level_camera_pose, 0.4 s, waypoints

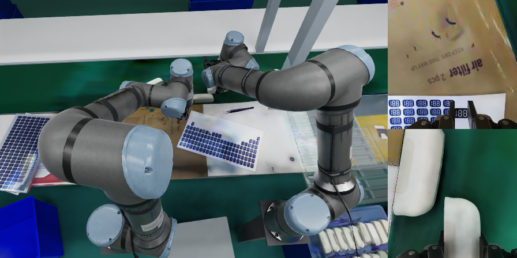R 107 941 736, -16 99 -3, -18 0 98, 39. L -48 884 537, 0 100 1, 33 0 94, 18. Camera 949, -1 88 47, 100 1 0
R527735434484599497482500598039 L488721384500600501533500594018

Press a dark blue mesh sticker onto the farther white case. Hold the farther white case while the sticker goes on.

R527729434485599497482500598000 L488721384500600501533500594000
